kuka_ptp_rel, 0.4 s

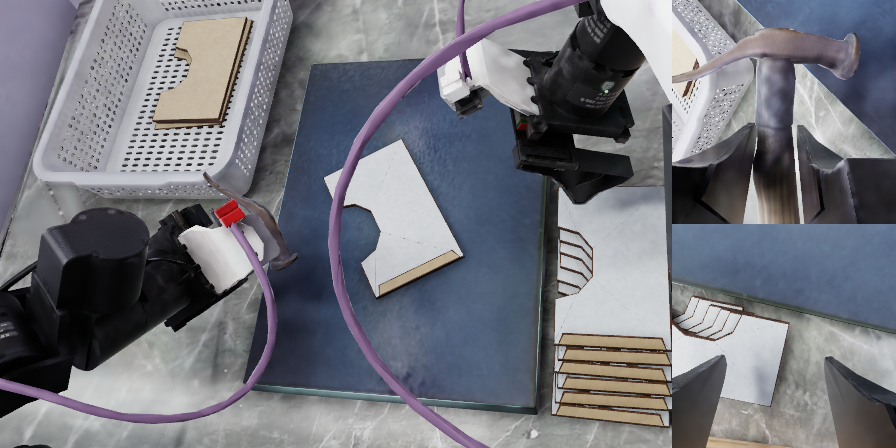R joints 13 117 98 -73 -29 -87, 363 -167 95, -13 47 -87, 98 19 -4, 73. L joints -43 59 35 -18 -19 30, 255 166 123, 74 -24 -63, -65 -51 -56, 30. Camera -19 -189 717, 43 33 -84, 13 -95 -30

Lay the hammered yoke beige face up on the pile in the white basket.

R: PTP_REL {A1 9.59, A2 -0.45, A3 -1.27, A4 2.92, A5 2.80, A6 5.15}
R: GRIP(71.6)
L: PTP_REL {A1 19.24, A2 -2.97, A3 0.48, A4 -8.40, A5 19.03, A6 8.02}
L: GRIP(0.0)
